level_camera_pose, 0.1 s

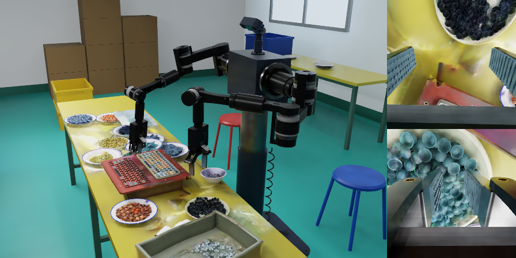R -303 852 1893, -11 99 7, -59 -1 -81, 25. L 20 746 1511, 0 100 -1, -59 0 -81, 83. Camera 899, 0 34 94, 100 0 0
R424713723489599507441499419025 L505686628500600499441500419083

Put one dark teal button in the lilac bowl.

R424714723488599507441499419026 L505686628500600500441500419084
